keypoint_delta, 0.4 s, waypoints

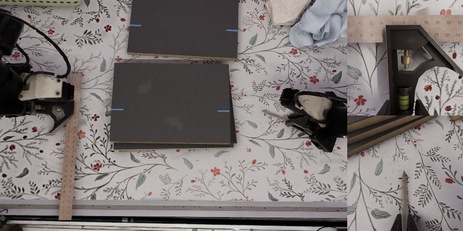R 235 858 257, -62 74 27, 41 1 91, 7. L -297 833 283, 13 99 -4, -1 -4 -100, 26. Camera 875, -1 95 30, 100 1 0

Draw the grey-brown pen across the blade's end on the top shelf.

R494505503487485506479485493 L504512507519499532520496481
